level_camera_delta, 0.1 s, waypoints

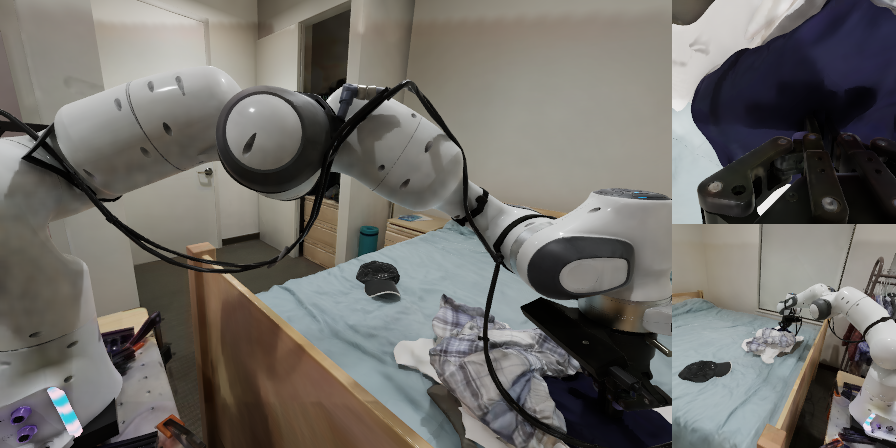R 457 361 338, 25 97 0, -1 0 100, 9. Camera 594, 2 26 96, 100 -6 0

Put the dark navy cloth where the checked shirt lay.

R500483498500499500491
